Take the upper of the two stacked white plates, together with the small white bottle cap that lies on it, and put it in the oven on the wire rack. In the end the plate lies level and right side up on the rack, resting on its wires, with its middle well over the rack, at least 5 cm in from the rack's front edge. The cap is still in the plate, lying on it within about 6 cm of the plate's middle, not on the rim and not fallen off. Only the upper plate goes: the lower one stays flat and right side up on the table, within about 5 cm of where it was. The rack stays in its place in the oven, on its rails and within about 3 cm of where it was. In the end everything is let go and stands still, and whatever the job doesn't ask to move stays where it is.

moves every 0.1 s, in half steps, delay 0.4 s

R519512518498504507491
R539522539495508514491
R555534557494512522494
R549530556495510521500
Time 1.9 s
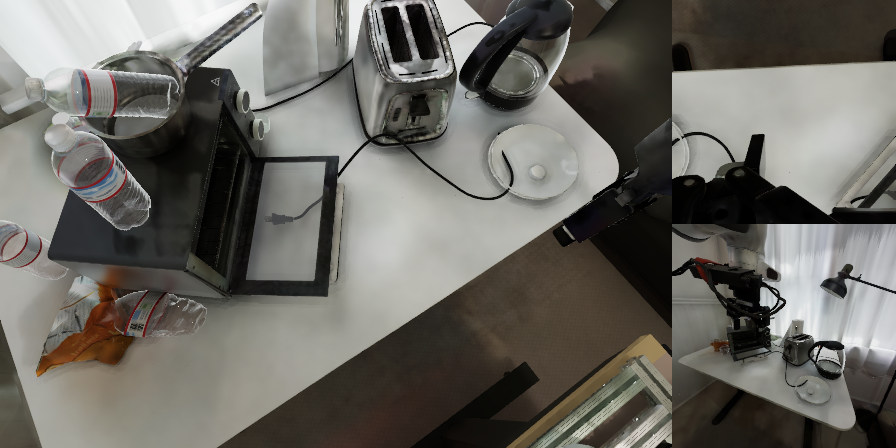C567 R573616298483598495416483448088e624535190

R551530562494510522492
R553528568494510522492
R559530576493512525494
R549526566494510519500
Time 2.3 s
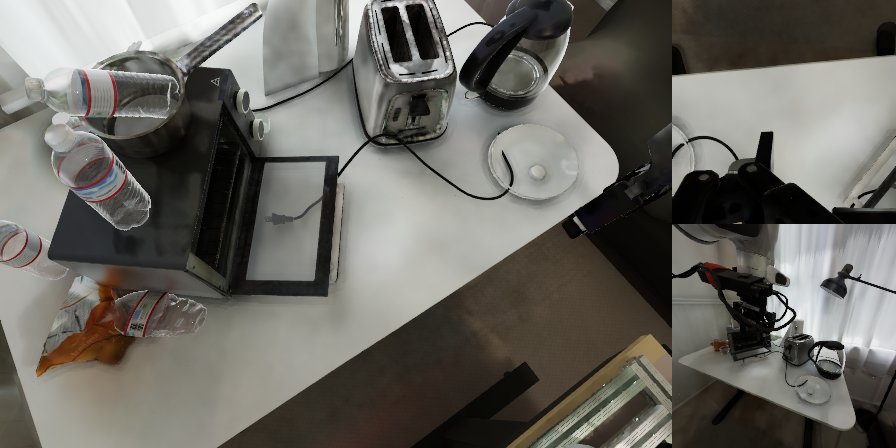C567 R579620303476597493415475453079e625534193

R551528569494510519492
R551530572494510519492
R556532578494512522494
R547528570496508518500
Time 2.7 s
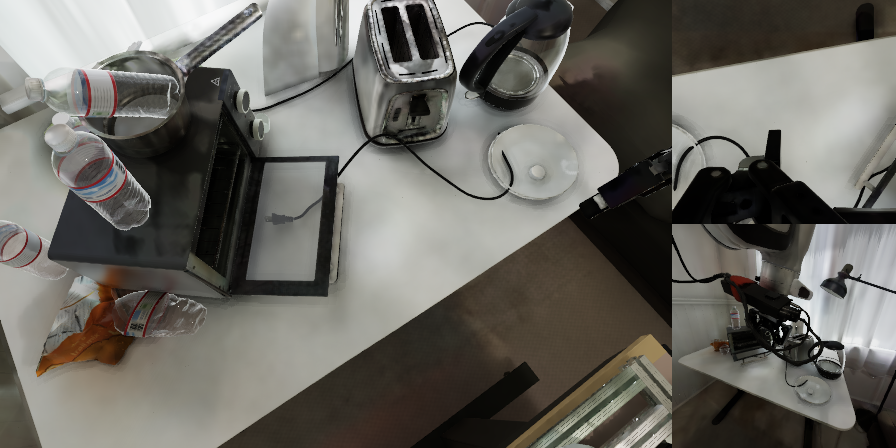C567 R587624310464593491416464460070e624532200

R549530573496508518492
R550530575494508519492
R558534579493510520494
R553528565494508515500
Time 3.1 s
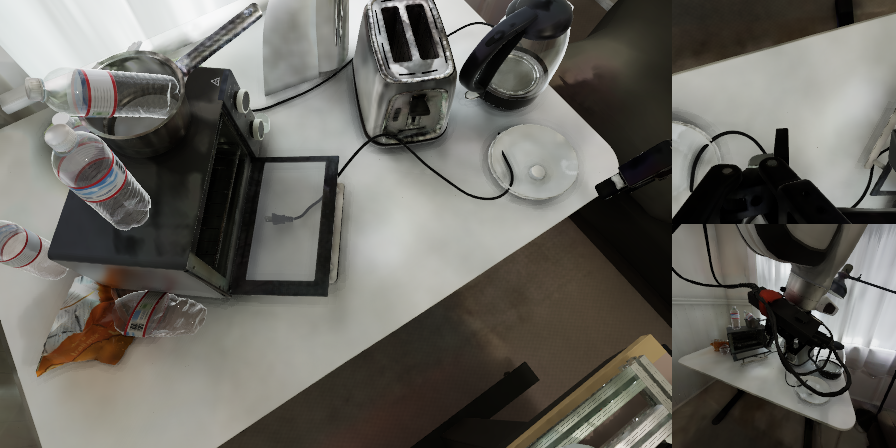C567 R594628317455589490418455466062e622530209

R557530567494506515491
R556532568492506516492
R563536575492508519492
R557534567493504510500
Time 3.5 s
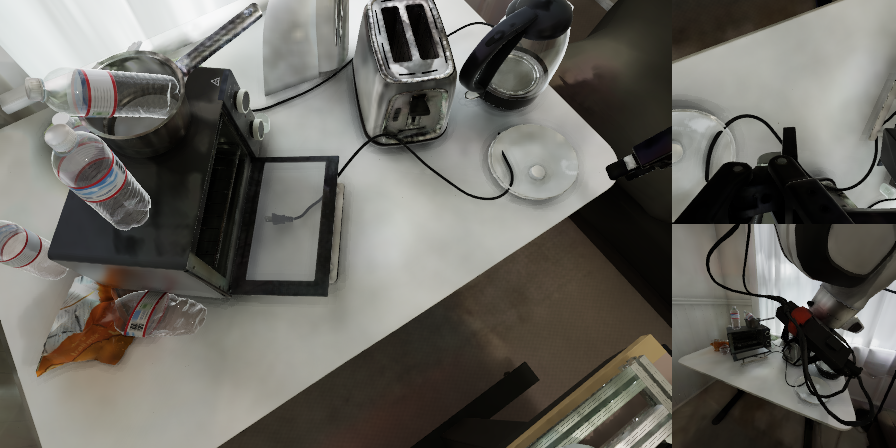C567 R601632325444583492422445472054e618528223

R564542570493504510492
R565546571492504513492
R570546575492508519494
R564542562492506516500
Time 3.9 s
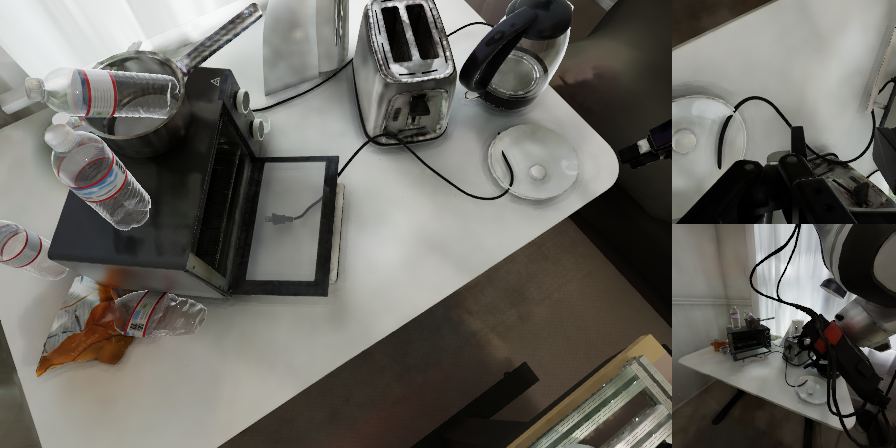C567 R609636334433574494428434480045e607530244

R564542562493504518491
R562538566493506520491
R561534572494506522493
R555528561494506519500
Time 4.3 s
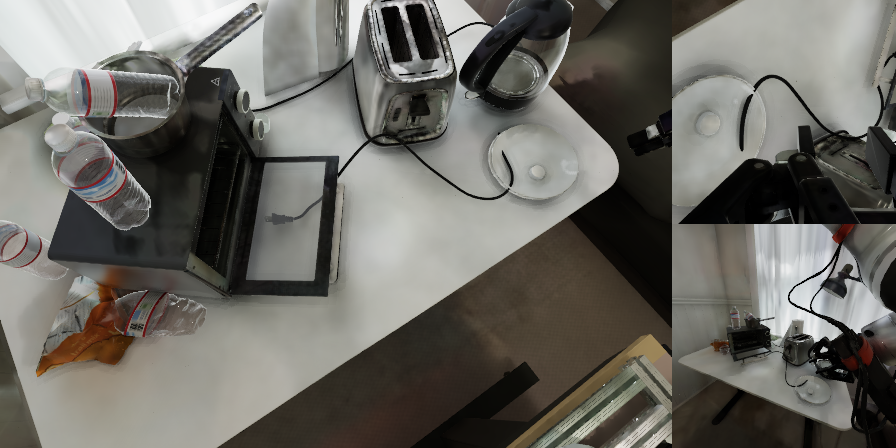C567 R617641342428569495432428487037e600539264

R552526556494504519492
R543522551495504516491
R536516548496504515492
R532510543495504514500
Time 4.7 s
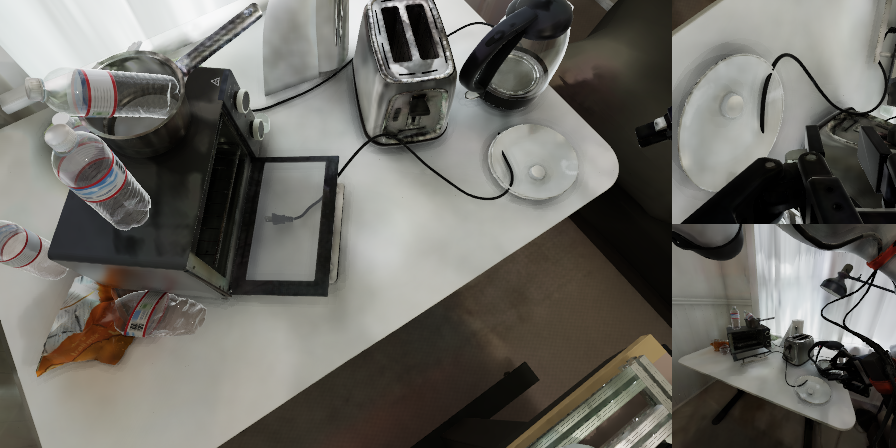C567 R625647350421562496439421493029e604550278

R526504538497504512500
R522500533496504511500
R519498528497502510500
R516498525497502510500
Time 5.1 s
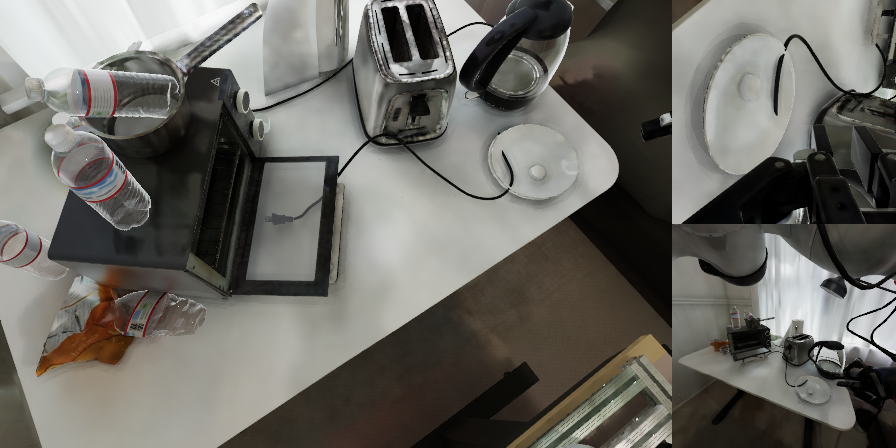C567 R630651355418557497443418495020e610559284

R515498524497502510500
R515498524497504510500
R513496520498504507500
R510494517498502507500
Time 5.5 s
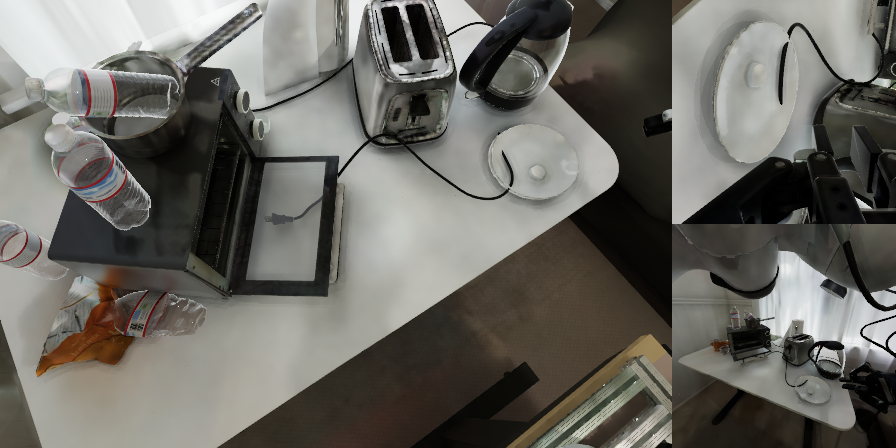C567 R634653359415553498447415497019e615565287

R505490514
R501488512
R501488512
R502488509
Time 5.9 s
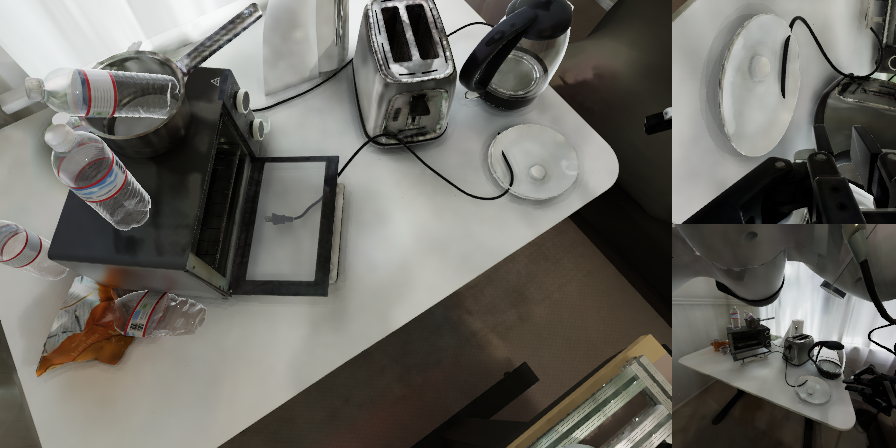C567 R635654360414552498448414499019e618568289

R503490508
R504494505
hold
hold
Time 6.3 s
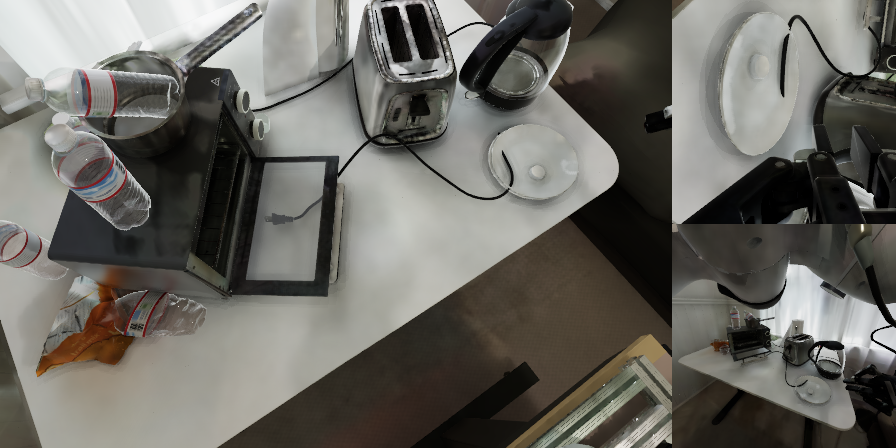C567 R635653361414551498449414499019e619569289

hold
hold
hold
hold
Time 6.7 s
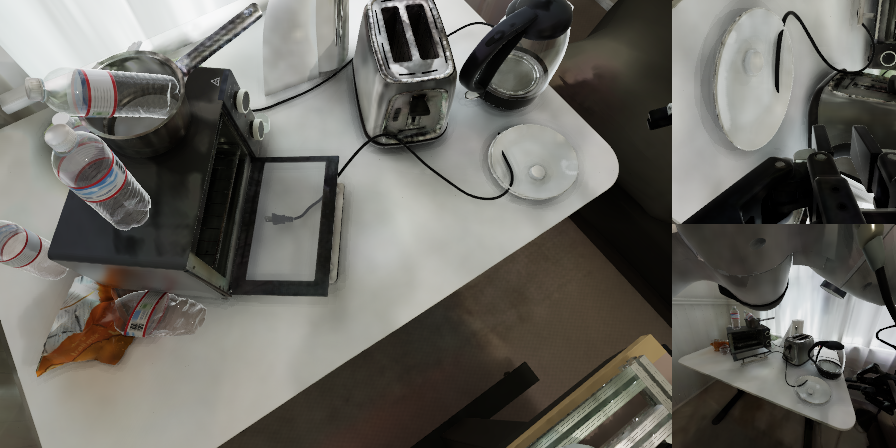C567 R636653362413550498450413500019e620570289

hold
R498530501
R497560502
R495586506
R497606510
R500612510
R503608510505500496500
R506578511506500495500
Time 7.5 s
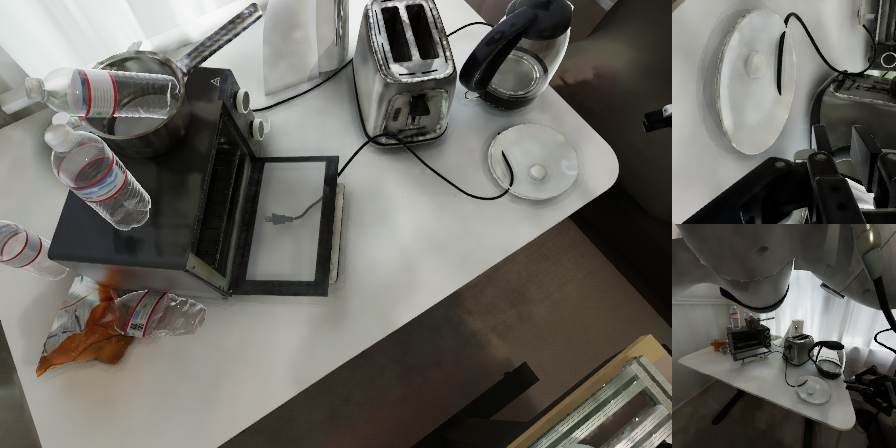C567 R635656362413549498451413501019e620571290

R503564510506498495500
R498554511506498495500
R496550511508498497500
R494548509508498497500
